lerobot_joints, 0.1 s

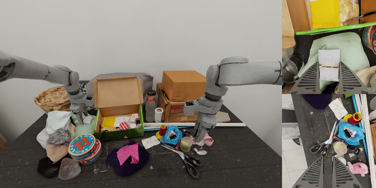R joints 34 -69 -110 -131 25 -70 63, 271 -260 170, 0 0 -100, 98 -18 0, 28. L joints -35 44 140 -65 -30 10 -52, 484 422 97, 16 8 -98, -99 1 -16, 62. Base. Camera -119 26 649, 87 0 -50, 0 -100 1
{"right_j1.pos": 33.6, "right_j2.pos": -68.8, "right_j3.pos": -110.2, "right_j4.pos": -131.3, "right_j5.pos": 24.6, "right_j6.pos": -70.0, "right_j7.pos": 62.7, "right_grip.pos": 23, "left_j1.pos": -34.8, "left_j2.pos": 43.8, "left_j3.pos": 140.3, "left_j4.pos": -65.1, "left_j5.pos": -30.1, "left_j6.pos": 9.9, "left_j7.pos": -51.8, "left_grip.pos": 52, "forward.pos": 0.0, "left.pos": 0.0, "turn_left.pos": 0.0}

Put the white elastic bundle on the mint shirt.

{"right_j1.pos": 33.6, "right_j2.pos": -68.8, "right_j3.pos": -110.2, "right_j4.pos": -131.3, "right_j5.pos": 24.6, "right_j6.pos": -70.0, "right_j7.pos": 62.7, "right_grip.pos": 24, "left_j1.pos": -35.2, "left_j2.pos": 44.1, "left_j3.pos": 140.4, "left_j4.pos": -65.6, "left_j5.pos": -30.1, "left_j6.pos": 9.9, "left_j7.pos": -51.8, "left_grip.pos": 48, "forward.pos": 0.0, "left.pos": 0.1, "turn_left.pos": 0.0}
